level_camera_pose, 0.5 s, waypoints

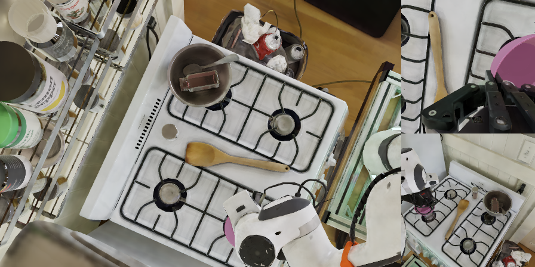R 145 1220 -132, 9 99 13, -23 15 -96, 3. Camera 1360, 1 100 6, 100 -1 0
R536805217509599513477515404003

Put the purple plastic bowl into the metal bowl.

R526792250502600499477500403000
